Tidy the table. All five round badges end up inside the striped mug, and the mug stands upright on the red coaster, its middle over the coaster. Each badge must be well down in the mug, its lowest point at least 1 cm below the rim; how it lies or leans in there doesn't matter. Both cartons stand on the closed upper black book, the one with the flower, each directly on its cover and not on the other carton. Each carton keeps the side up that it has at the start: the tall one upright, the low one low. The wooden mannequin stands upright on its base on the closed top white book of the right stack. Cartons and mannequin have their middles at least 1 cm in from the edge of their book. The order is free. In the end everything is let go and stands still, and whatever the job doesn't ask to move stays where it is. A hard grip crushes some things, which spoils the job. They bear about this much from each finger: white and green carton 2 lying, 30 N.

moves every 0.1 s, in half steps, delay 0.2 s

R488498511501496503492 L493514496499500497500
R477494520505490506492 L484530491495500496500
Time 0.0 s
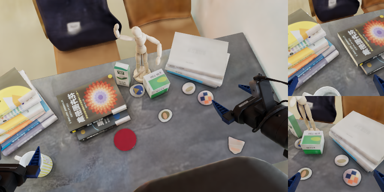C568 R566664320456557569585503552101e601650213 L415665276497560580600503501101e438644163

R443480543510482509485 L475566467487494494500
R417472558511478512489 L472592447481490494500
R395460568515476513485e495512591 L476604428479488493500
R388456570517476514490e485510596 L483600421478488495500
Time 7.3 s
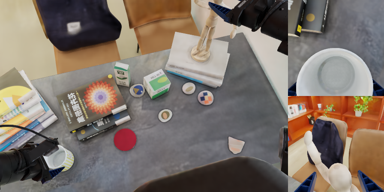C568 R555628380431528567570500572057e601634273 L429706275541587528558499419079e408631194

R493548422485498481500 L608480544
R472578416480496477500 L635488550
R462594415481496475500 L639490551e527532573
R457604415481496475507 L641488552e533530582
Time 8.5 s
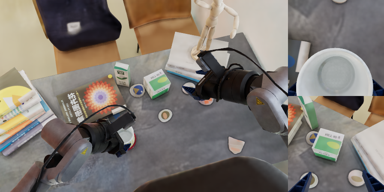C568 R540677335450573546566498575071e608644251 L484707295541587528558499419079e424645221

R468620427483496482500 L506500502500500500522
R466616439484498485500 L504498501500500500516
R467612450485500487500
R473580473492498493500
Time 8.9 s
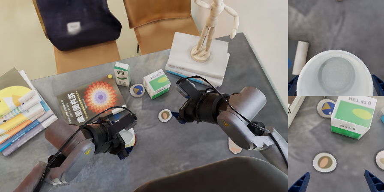C568 R533700321459584536565498576076e604648247 L485709296540587529558500419098e424645221

R481550492
R494522505
R498508499
hold
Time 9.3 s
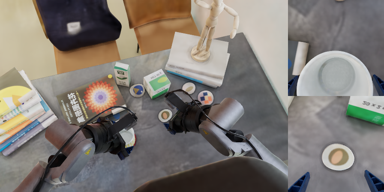C568 R529715317462587532564500577076e598652246 L485709296540587529558500419099e424645221

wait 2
R495510509 L494486494
R488522517 L488472490
R483536522 L473450487497494495500
R478544523 L467436484493490489500
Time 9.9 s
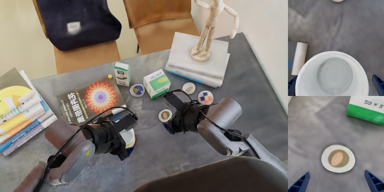C568 R528716318462587532564500577076e596652247 L485707295541587529558500418099e423644221

R483532516 L467436492486482479487
R489518509 L475440501480472469487e466470489
R496512505 L474442509476464463460e469472492
R500512500 L477442512472460462460
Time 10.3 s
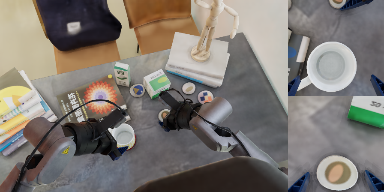C568 R525723322462587532564500577076e592654249 L481695292549583526564485425091e418640218

R500508500498500499469 L481442515471460464460
R500504500498500499469 L482446511471464466460
R500500500500500500481 L484462510480474477473
R501500498500500500487 L489478507487484488488e482478498
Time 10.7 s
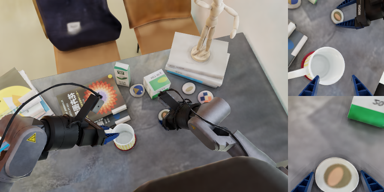C568 R524725322463587532564500577061e591654250 L478683293564573525573453451036e414637217

R501486498500500500487 L496490501494494494500e481476500
R501470498500500500487 L493498502
R492452493508500509490
R485440487512498514490
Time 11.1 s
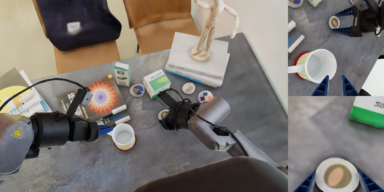C568 R524723321462587531564500577058e591654249 L476678294568569525573442463017e412634217

R469442463519494525490
R457442451529492536490
R454454433526492537490 Le490488499
R454460431524490537490 Le489486501
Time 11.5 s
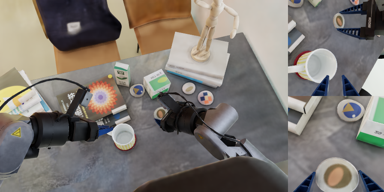C568 R517710318449576541561499579058e596653241 L476678294568569525573443463017e411634217

R454460433524490539490
R458462434520490536490
R459462437519490533490
R458462439519488533490
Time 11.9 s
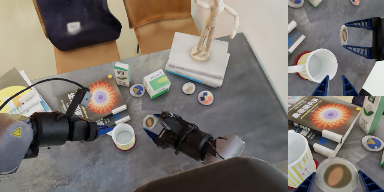C568 R506699306427548549555500583058e603651227 L476678294567569525573443463017e410632217

R456468445518488531490
R453470454518486529490
R447482475514488521490
R445500495510492514490
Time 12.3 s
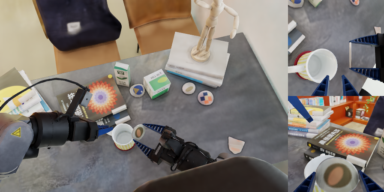C568 R497690295415521548549500587058e608648230 L476678294568569525573443463017e410632217

R451502510506496508490
R460506515
R478504510
R491502503
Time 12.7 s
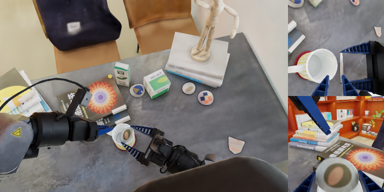C568 R487690294411511545545499589058e604650238 L476678294568569525573443463017e410632217

R500502500
hold
hold
R500500500499500502509 L509508499
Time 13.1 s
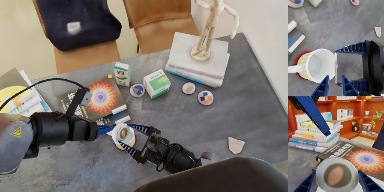C568 R485690295411511545545499589058e602651239 L476678294568569525573443463017e410632217

L516518497
L532534499
L545544503
L539538504498500499495
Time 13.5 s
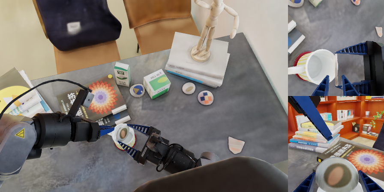C568 R485690295411510545545500589059e602651240 L478681295567570525573443462017e411633217

L528524504498500499495
L513510504501500498495
L506502502501500498495
L502500501500498500495
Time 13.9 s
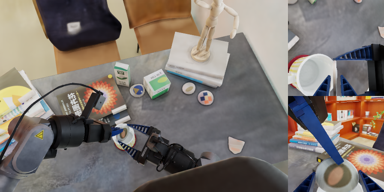C568 R485690295411510545545500589059e602651240 L484687295567570525573443463013e415637219

L502500501500500500495
L503500499500500500495
L504500499
R500500500501500498519 L503498499
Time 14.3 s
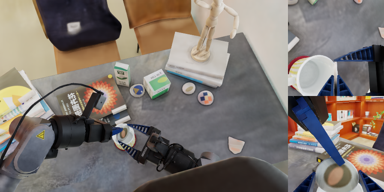C568 R485690295411510545545500589059e602651240 L484688296567570525573443463004e415637219

R500500500501500498519
R516496495500500500511 L500500500500500500509
R531496487
R560500481495502494500 L500508500504500508500
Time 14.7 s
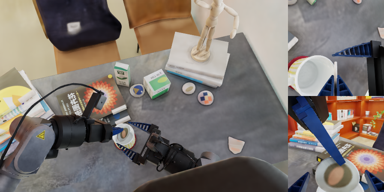C568 R486690295411510545545499589076e603651239 L485687296567569525573443463004e415637219

R579502481490506491500 L502516501506500514500
R589512511484512485500 L506532500513502525500
R589520538477516480500 L506544502518502535500
R585520564475522478500 L507548498513502525500
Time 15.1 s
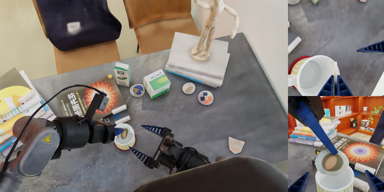C568 R498690292413516546547502588077e611646234 L485690296562574528578450461004e415638219

R582524574475524478500 L508552496507502513500
R578524581475526480500 L501554496
R576524584474526477500 L503550497
R576522586474528477500 L500528500500500500514
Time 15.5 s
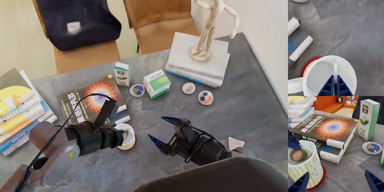C568 R515696304425539553560508580077e613644226 L485700296550580534584466457004e417640218

R577520589476528476500 L498510499500500500507
R577518591476528476500
R578520591477530474500
R578520591475532473500 L496494499497500495500
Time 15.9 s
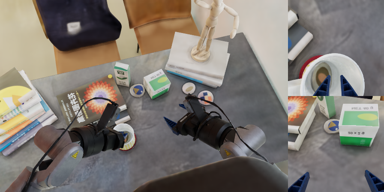C568 R531703320445563555576511564077e604650227 L486705296550580534584466457013e419642217

R577520591473532473500 L494486500495500490500
R562522582479528475500 L482468503491498482500
R545524571482524478500 L479452502487498475500e486488498
R520526544487514488500 L470438503489498476500e484484497
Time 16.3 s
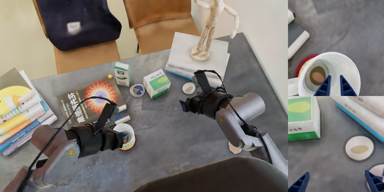C568 R548710337472582550590505543077e596653244 L486703295555577531581459458012e418641217

R499522529495506494500 L468430501490498478500
R496516511 L463426499493498487504
R495506503 L461422503
L472436502
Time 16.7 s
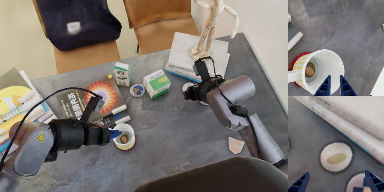C568 R553715346484587546594499534077e590652255 L481690294567570525573443463012e414637217

L480454502
L492478500
L495492503
hold
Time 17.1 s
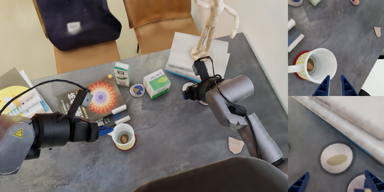C568 R552715346484587546594499534077e590652256 L477679294568569525572442463015e410632217

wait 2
R499506504500504500500
R496514511500510500500
R492528520499514502500
R490536526499514502500
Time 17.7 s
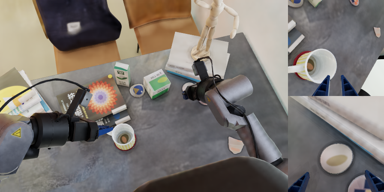C568 R552715347485587546594499533077e589652256 L476678294568569525573442463015e410632217

R491534522500508500500
R492528519
R496518511e505490518
R498510506e512490516
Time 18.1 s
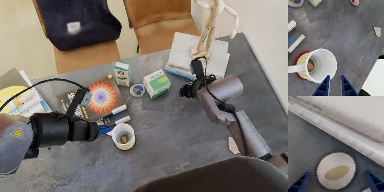C568 R551722351488587547597500524077e583652259 L476678294568569525573442463015e410632217

R503508505
R501512503
R502508501500500500468
R503506497498500499468
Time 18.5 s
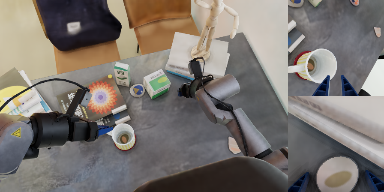C568 R550725353488587548597499525077e584651261 L476678294568569525573442463015e410632217

R504506495498502499480
R504506495498502499487
R495490494500500500487e517494505
R489474495499498502487e522492505
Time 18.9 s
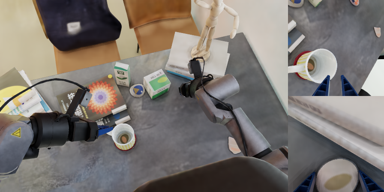C568 R550725353488587548597500524059e584651262 L476678294568569525573442463015e410632217

R473452487511490505490
R457440478520486510490
R439446448526478517490
R426452427531470522490
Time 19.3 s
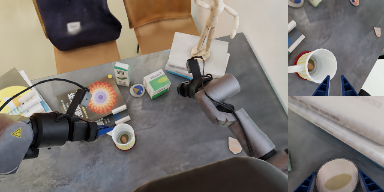C568 R545718351484584551596501528059e588651259 L476678294568569525573442463015e410632217

R427464406528468523490
R430466403528470523490
R428466400528470523490
R430466401527470521490
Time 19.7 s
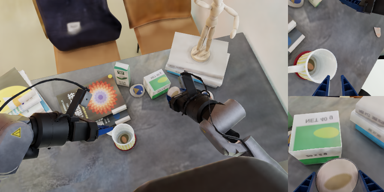C568 R529707338459567563587507549059e596653242 L476678294568569525573442463015e410632217

R432466401527470521490
R432464403527470521490e526484451
R433466400525470520490e526484470
R430464401524470524490
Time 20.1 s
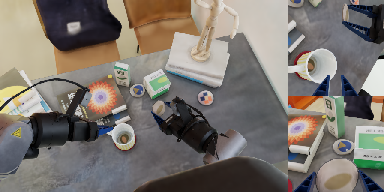C568 R514699319436544563572507569059e603651228 L476678294568569525573442463015e410632217

R427466404525468522490
R425470410523468520490
R427480444518476516490
R431492472514482510490
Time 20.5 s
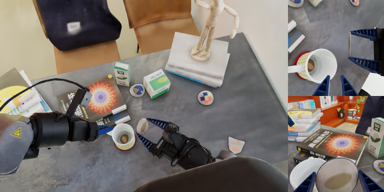C568 R499691299418521553555503584059e606649226 L476678294568569525573442463015e410632217

R442498499508490507490e469516547
R455504511505496504490e469514541
R474502509
R491496503
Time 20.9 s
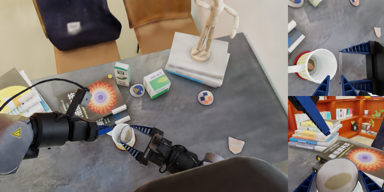C568 R487690294412511545545499589059e602652233 L476678294568569525573442463015e410632217

hold
hold
hold
R499498502499500502509 L506510500
L511520497
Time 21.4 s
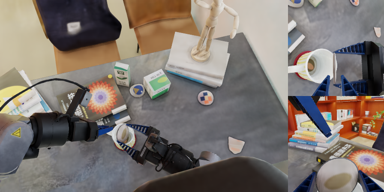C568 R484690295411511545545499589059e600653235 L476678294568569525573442463015e410632217

L527538500
L539550504
L537540503500500500495
L528526504500500500495
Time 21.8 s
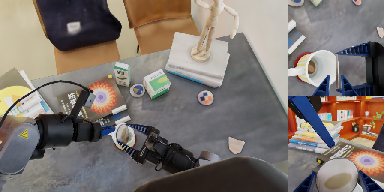C568 R484690295411510545545499589059e600653235 L479683295567569526573443463015e412634217

L516512503498500499495
L508504500498502499495
L504500499500502500495
L503502499500500500495
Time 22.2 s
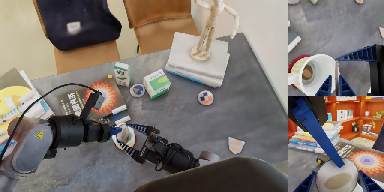C568 R484690295411510545545499589059e600653236 L483688296567570525573443463008e415637219

hold
hold
R500500500500500500519
R500498500500500500519 L503502499500500500509
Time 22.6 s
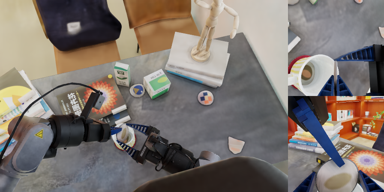C568 R484690295411510545545499589059e600653236 L483688296567570525573443463004e415637219

R515498492500500500511
R532496485
R557500484495502496500 L504506501505500506500
R573498487492504493500 L504514499507500513500
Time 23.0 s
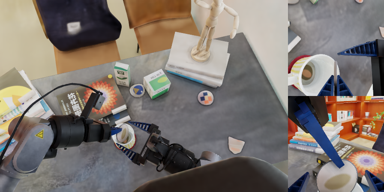C568 R486689294411510545545499589077e602652235 L483688296567570525573443463004e415637219

R569502519488508486500 L509528497511502524500
R556504549483512482500 L511540499517502534500
R543500585481518480505 L511546497513502525500
R534504605477520478505 L511548497508502513500
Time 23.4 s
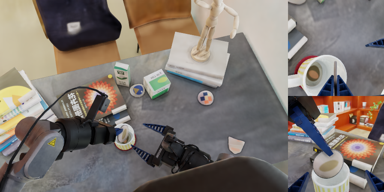C568 R499690295414520547548503588077e610647232 L484693296557577530581456460004e415638218

R528500613477524478509 L503550497
R525498617480526477506 L503546497
R525494617482528478510 L500528500500500500514
R525494621482528478507 L501510498500500500507
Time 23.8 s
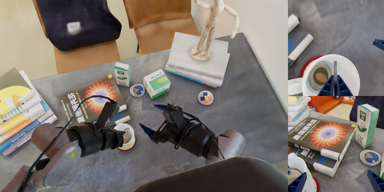C568 R506693315427543553562508578086e605649235 L485702296550580534584466457004e418640218

R525496621481532475511
R525496623481534473507e401508595
R513504598484528476500 L496486499
R509514578488526479500 L494470498
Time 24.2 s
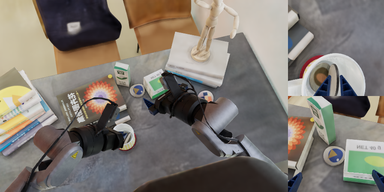C568 R513695338450564558579506561098e591654247 L485705296550580534584466457012e418641217

R503526545493516487500 L480446496
R495526522497506495500 L468430496501502498500e473476492
R500520506e511490518 L434440490e463468476
R497506501e520488517 L409456482498500499500
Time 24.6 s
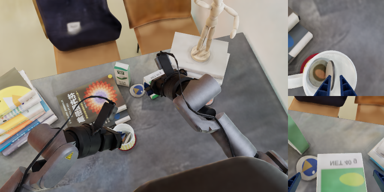C568 R515699351467574559587500549100e578653259 L484697295551580533583465457012e415638216

L384474470
L375478470
L372486469
L373486469
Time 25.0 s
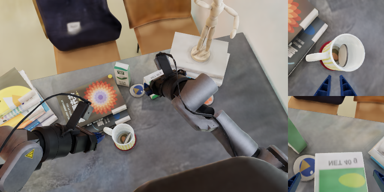C568 R515701352468574559588499548100e579652261 L465689290552579532582464456012e407630209

Re516492509 L372486467
Re517490512 L373484465e487472460
L373482465e489474467
L375482463499496502500
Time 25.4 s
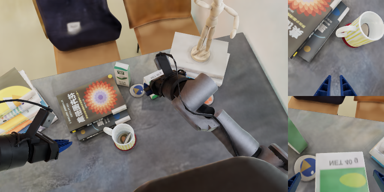C568 R515701351468574559588500548100e580651262 L440686283552579532582464456012e401621199

L381482465
L391482466
L423486478502496501500
Re515490511 L452488487
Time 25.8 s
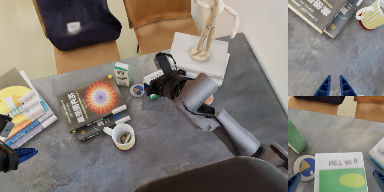C568 R515701352468574559588499548100e581651263 L416683276551580532583465457012e400616194

Re514492509 L480494492e492478498
L490496497e494480498
hold
hold
